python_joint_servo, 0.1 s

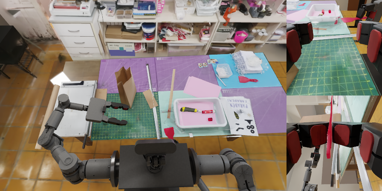R joints 40 -73 42 84 15 60 -125, 226 -153 76, 87 50 0, -1 1 -100, 1. L joints 21 42 -18 -60 -149 83 93, 403 181 185, -9 -95 -30, -99 11 -4, 106. Camera -90 37 1325, 50 1 -86, -3 -100 -2
right.servo_j([0.691, -1.273, 0.735, 1.469, 0.259, 1.054, -2.176])
right.gripper.move(0.001)
left.servo_j([0.374, 0.739, -0.312, -1.044, -2.607, 1.452, 1.627])
left.gripper.move(0.106)

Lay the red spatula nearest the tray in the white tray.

right.servo_j([0.648, -1.169, 0.807, 1.551, 0.207, 1.041, -2.248])
right.gripper.move(0.000)
